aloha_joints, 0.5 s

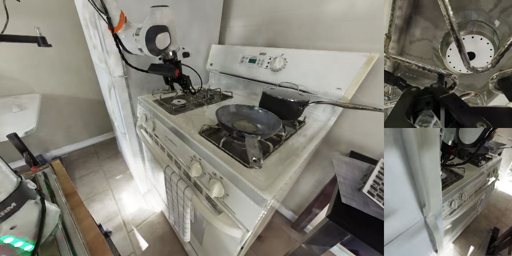R joints 8 13 0 -121 1 154 -4, 647 98 55, 31 6 -95, -19 98 0, 71. Camera 139 -407 284, 66 53 -53, 65 -76 4
[0.141, 0.230, 0.008, -2.118, 0.016, 2.689, -0.063, 0.80]

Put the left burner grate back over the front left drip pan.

[0.141, 0.280, 0.008, -2.120, 0.016, 2.744, -0.064, 0.37]
